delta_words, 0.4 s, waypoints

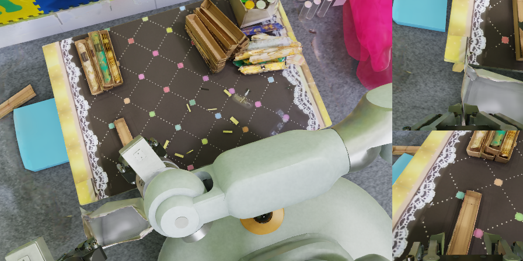R -140 801 165, -38 82 43, 76 1 65, 47. L -200 748 -24, -7 94 33, 90 -8 43, 5. Camera 844, 0 97 25, 100 0 0

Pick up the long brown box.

R left 9 down 22 away 10 tipnear 1 cw 2 close 2 L right 0 close 3
